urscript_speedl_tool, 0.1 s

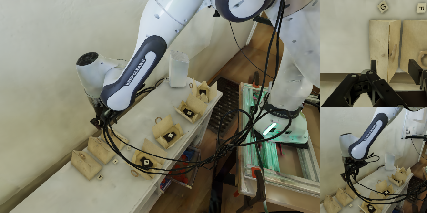R -221 646 463, -2 100 1, -61 0 -79, 54. Camera 764, 0 75 66, 100 0 0

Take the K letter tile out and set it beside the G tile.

speedl(in_tool([0.062, -0.127, -0.002, 0.02, 0.01, -0.10]), a=5)
rq_move(98)
